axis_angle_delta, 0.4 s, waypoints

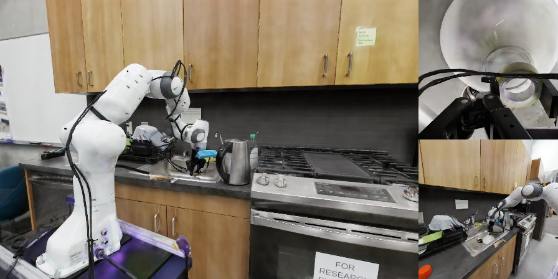R 680 57 108, 5 20 -98, -92 40 3, 44. Camera -374 -591 501, 88 45 -14, 46 -89 0

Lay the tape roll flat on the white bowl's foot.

position: 1.3 -0.1 -2.1; rotation: -0.23 -0.97 0.09 1.2; gripper: 1.0
